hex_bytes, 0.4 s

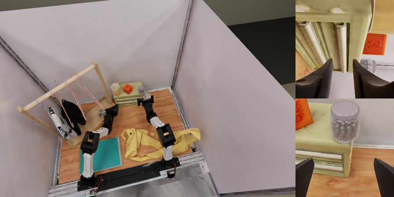R -35 1118 756, -27 3 96, 96 0 27, 87. L -290 1200 717, 1 7 100, 0 -100 7, 28. Camera 1334, 0 83 56, 100 0 0

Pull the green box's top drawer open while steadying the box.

80080080080080080000E80081293E7D880B7F8B13
